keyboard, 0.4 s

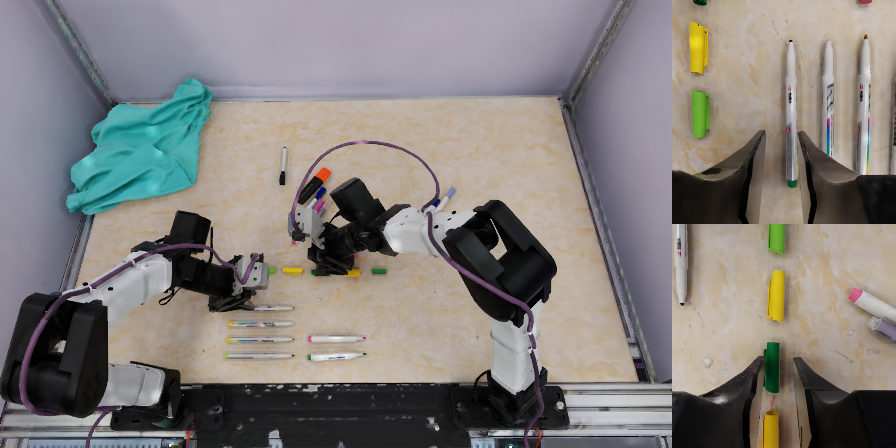R -64 940 434, -75 66 -2, 1 3 100, 24. L -195 930 358, 71 71 2, 0 2 -100, 23. Camera 969, -3 87 49, 100 3 0

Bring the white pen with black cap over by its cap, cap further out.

R> d53 r29 s19 i4 z14 L> d7 r28 w52 k1 q17 z11
